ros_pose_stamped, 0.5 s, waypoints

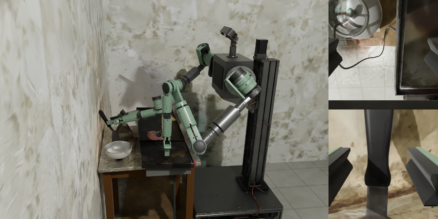R 717 -13 171, 94 -23 -25, -24 -97 0, 54. L 410 447 178, 2 0 -100, -2 -100 0, 75. Camera 561 1774 890, -10 -93 -34, -99 11 0
right_pose: {position: {x: 0.7169, y: -0.0130, z: 0.1708}, orientation: {x: 0.784, y: -0.097, z: 0.609, w: 0.074}}
right_gripper: {position: 0.0536}
left_pose: {position: {x: 0.4102, y: 0.4466, z: 0.1784}, orientation: {x: 1.000, y: -0.011, z: 0.008, w: 0.002}}
left_gripper: {position: 0.0754}

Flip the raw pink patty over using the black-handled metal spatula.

right_pose: {position: {x: 0.7412, y: -0.0195, z: 0.1642}, orientation: {x: 0.785, y: -0.098, z: 0.608, w: 0.076}}
right_gripper: {position: 0.0124}
left_pose: {position: {x: 0.4102, y: 0.4466, z: 0.1785}, orientation: {x: 1.000, y: -0.011, z: 0.008, w: 0.002}}
